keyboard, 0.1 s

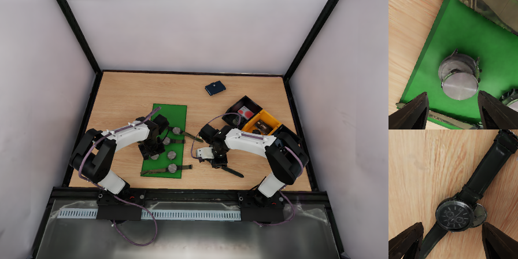R 134 935 372, 0 100 0, -10 0 100, 60. L -161 933 395, -3 100 -4, 88 5 47, 51. Camera 972, 3 87 50, 100 -3 0

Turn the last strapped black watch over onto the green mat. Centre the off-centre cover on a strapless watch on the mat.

R> f3 L> f2 s1 x1
